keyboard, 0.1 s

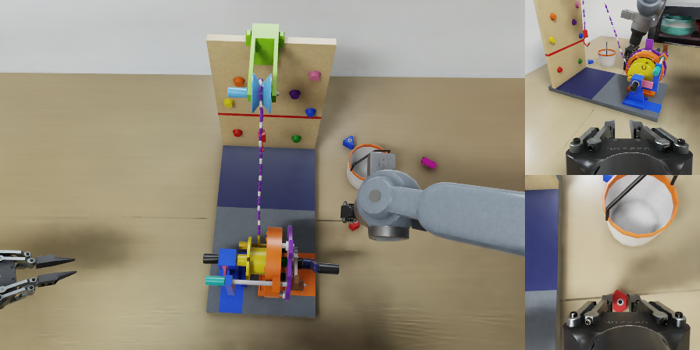R 200 898 339, 2 97 26, 100 0 -9, 21. L -330 735 192, 84 46 30, 34 -3 -94, 21. Camera 913, 0 90 45, 100 0 0

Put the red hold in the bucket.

R> r13 w1 x21 L> x1
